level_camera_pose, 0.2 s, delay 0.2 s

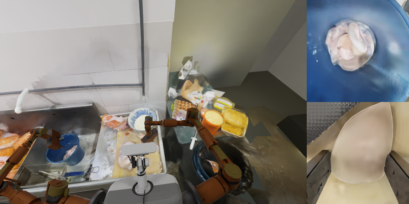R -61 1091 473, 3 100 2, 72 -3 70, 38. L -856 1060 458, 13 99 9, 49 2 -87, 84. Camera 1151, -2 75 66, 100 3 0
R485773368503600502572497570038 L286765365513599509549502413084

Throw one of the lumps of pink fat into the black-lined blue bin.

R487765368502600499570500571034
